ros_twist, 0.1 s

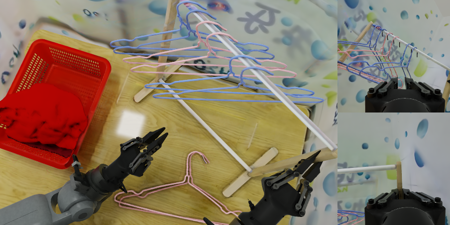R 472 -352 391, 91 -38 17, -38 -92 -5, 10. L 430 -51 273, 77 -50 39, -63 -64 43, 18. Camera 309 -111 967, 24 9 -97, 35 -94 0

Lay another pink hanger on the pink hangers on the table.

right_twist: {linear: {x: 0.000, y: 0.000, z: 0.000}, angular: {x: 0.00, y: 0.00, z: 0.00}}
right_gripper: {position: 0.000}
left_twist: {linear: {x: 0.190, y: 0.011, z: 0.148}, angular: {x: 0.62, y: 0.02, z: 0.20}}
left_gripper: {position: 0.018}
